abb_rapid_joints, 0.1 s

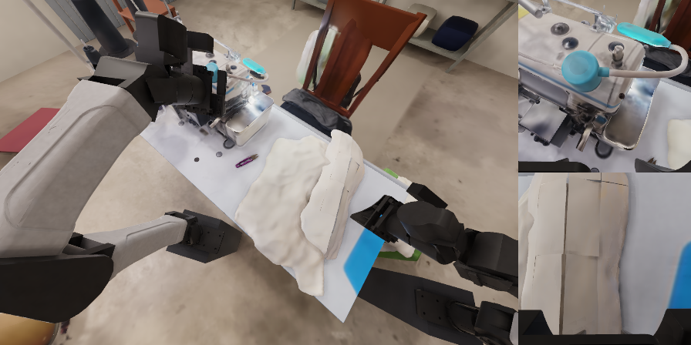R joints 63 85 52 -27 19 74, 172 -92 78, 51 28 -81, -16 -90 -41, 38. L joints 0 72 72 -41 -1 -1, 338 406 232, 75 2 -66, 3 -100 0, 74. Camera 33 181 586, 38 10 -92, 26 -96 0
T_ROB_R: MoveAbsJ [63.4,85.2,52.4,-26.5,19.1,73.9], vmax, fine, tool0;
T_ROB_R: g_MoveTo 38.4;
T_ROB_L: MoveAbsJ [0.4,71.9,71.5,-40.9,-1.1,-0.5], vmax, fine, tool0;
T_ROB_L: g_MoveTo 74.0;

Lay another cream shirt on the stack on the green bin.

T_ROB_R: MoveAbsJ [63.8,86.8,50.4,-26.0,20.3,75.6], vmax, fine, tool0;
T_ROB_R: g_MoveTo 39.2;
